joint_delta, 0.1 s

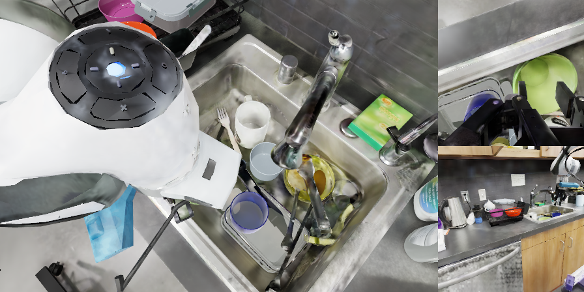R joints -11 1 -14 -130 12 132 -9, 481 -195 103, 5 14 -99, 41 90 14, 38. Camera 417 -356 560, 34 30 -89, 65 -76 0

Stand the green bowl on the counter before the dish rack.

R491536495533533500479501
